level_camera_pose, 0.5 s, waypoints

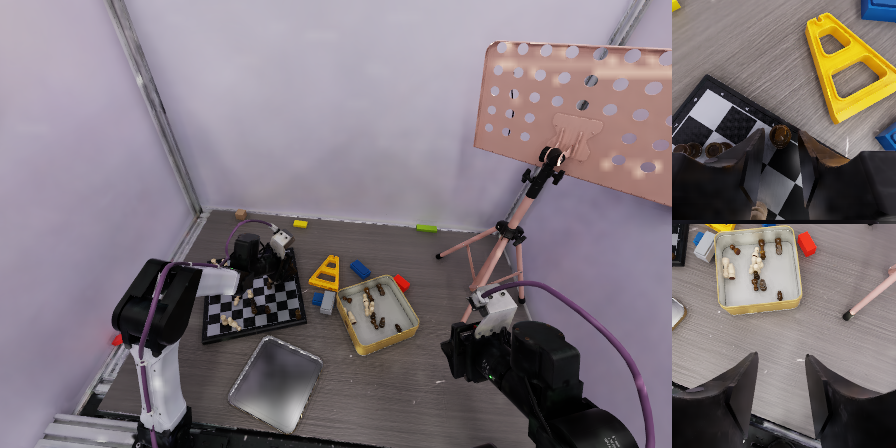R 242 561 251, -22 52 82, 97 0 25, 45. L -122 777 584, 64 45 62, 70 -3 -71, 31. Camera 828, 2 71 71, 100 -3 0
R560640313478552582597500525045 L469694396564545562570497429031

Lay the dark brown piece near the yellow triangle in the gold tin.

R560640313479553582597500525045 L470693397565544562570498429032
